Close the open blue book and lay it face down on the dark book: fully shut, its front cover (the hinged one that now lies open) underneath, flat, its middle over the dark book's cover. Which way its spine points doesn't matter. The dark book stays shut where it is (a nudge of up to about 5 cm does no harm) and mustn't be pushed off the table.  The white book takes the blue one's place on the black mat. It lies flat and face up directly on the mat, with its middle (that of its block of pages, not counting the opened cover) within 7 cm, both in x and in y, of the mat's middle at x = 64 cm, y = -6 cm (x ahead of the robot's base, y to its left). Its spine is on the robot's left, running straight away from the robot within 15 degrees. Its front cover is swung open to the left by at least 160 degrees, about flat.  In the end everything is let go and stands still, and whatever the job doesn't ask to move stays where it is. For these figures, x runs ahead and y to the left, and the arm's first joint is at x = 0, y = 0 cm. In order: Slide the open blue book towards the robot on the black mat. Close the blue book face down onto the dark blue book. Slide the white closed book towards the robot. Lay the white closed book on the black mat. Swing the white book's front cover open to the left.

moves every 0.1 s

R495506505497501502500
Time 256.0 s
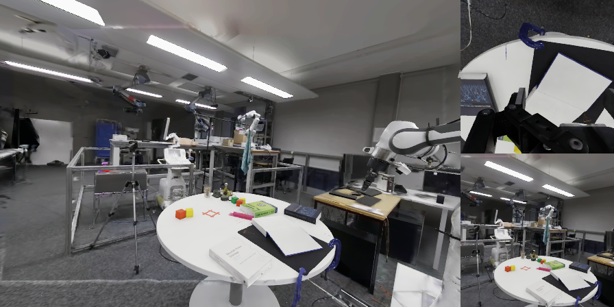C503 R668545458483595526433508426088e719475328

R491512511494502505500
R479527524488505511500
R468539538482507516500
R460550551477508519500
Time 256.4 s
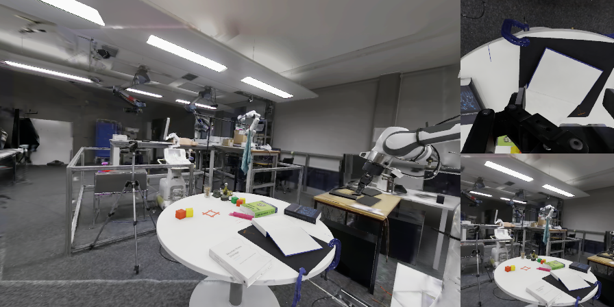C503 R662552461470594516430490430088e718471340

R456558562473508520500
R457562570472509519500
R463562570474508515500
R475547562483506508500
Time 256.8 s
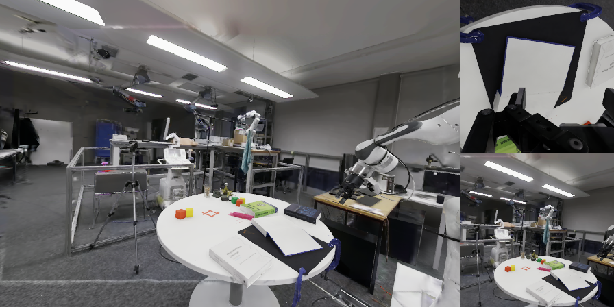C503 R648568474445583494432451446088e705461373

R481541555485503504500
R481532546489501503500
R474538550486502509500
R480534542489501507500
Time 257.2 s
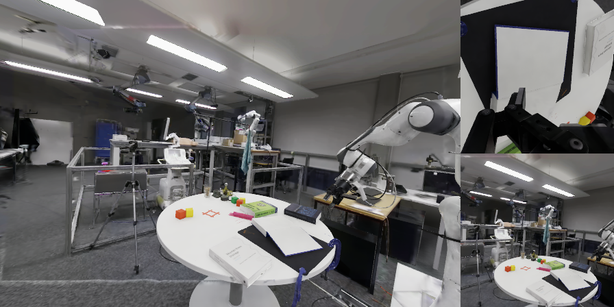C503 R640577486436576485435437458088e675463394

R477547546485502510500
R471556549480504514500
R467561551480504517500
R468568551481504516500
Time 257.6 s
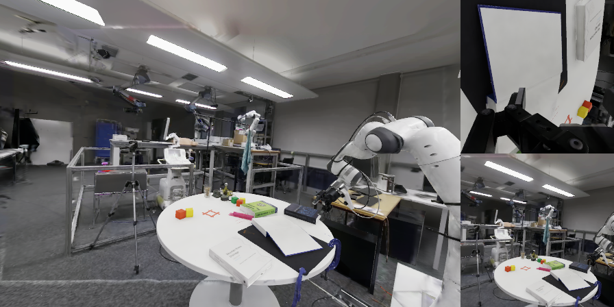C503 R632591498425562478443422473088e658480416

R471566543485502511500
R473559535490500507500
R478541526494499504500
R482525520496499503500
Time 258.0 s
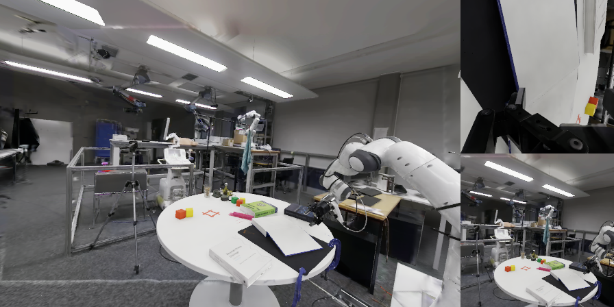C503 R625611505421556473448417481088e655499432

R488509515498500503500
R493498512498500503500
R496493509498501503500
R497492507498501503500
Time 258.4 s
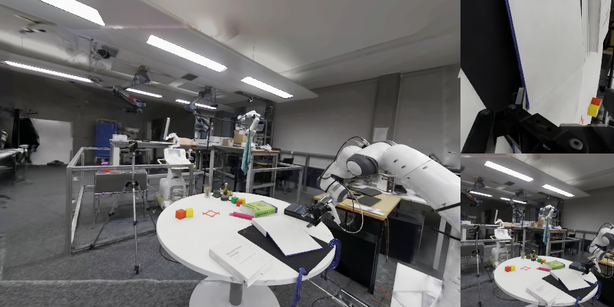C503 R624613507421556473448417481088e655502434

R497493506498501503500
R497494505498501503500
R497496504
R498498503
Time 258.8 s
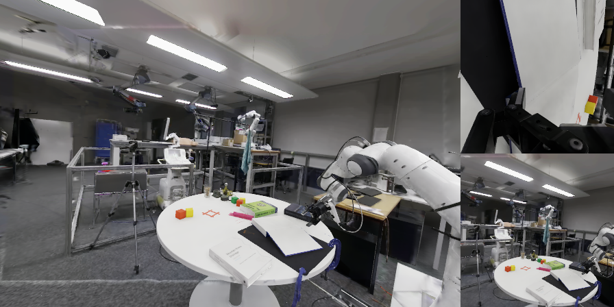C503 R623612508420553473449415483088e656503434

hold
hold
hold
hold
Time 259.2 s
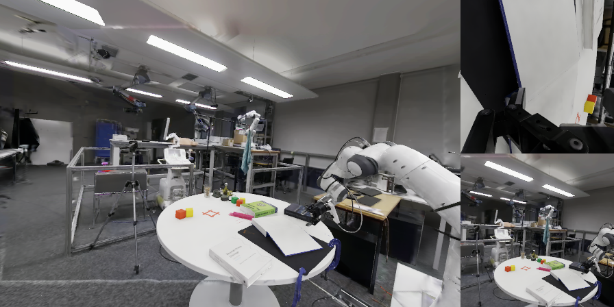C503 R623612509420553472450415484088e656503435

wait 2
R500504499
R499509499
R499518499
R498526499
R498528499
